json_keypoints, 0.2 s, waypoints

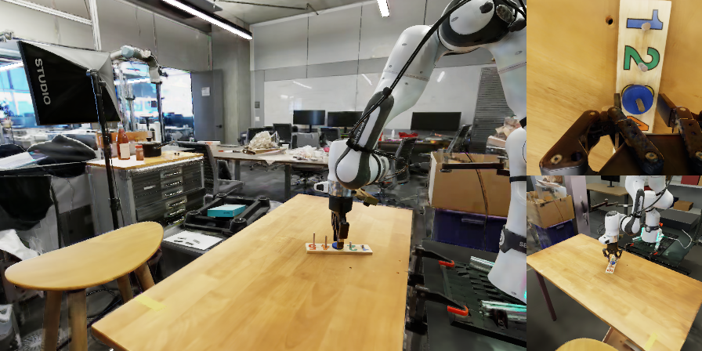R 457 -40 34, -1 1 -100, -49 87 1, 44. Camera 244 809 445, 50 -84 -21, -86 -51 0
{"arm": {"points": [458.0, -41.1, 153.7, 472.7, -68.3, 33.4, 441.4, -12.2, 34.0]}}

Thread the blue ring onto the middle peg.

{"arm": {"points": [460.9, -41.4, 146.5, 477.2, -71.2, 26.4, 443.3, -11.4, 26.6]}}
